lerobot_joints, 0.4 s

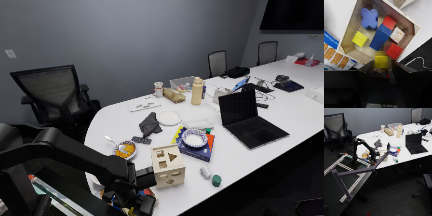R joints -50 103 46 -32 -2 -56, 177 -203 82, 5 0 -100, 10 -100 0, 34. Camera 32 -416 667, 76 37 -54, 41 -91 -4
{"j1.pos": -50.0, "j2.pos": 103.2, "j3.pos": 46.3, "j4.pos": -31.7, "j5.pos": -2.0, "j6.pos": -55.6, "grip.pos": 39}

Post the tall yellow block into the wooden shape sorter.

{"j1.pos": -50.1, "j2.pos": 106.2, "j3.pos": 44.5, "j4.pos": -27.3, "j5.pos": -2.0, "j6.pos": -55.8, "grip.pos": 39}
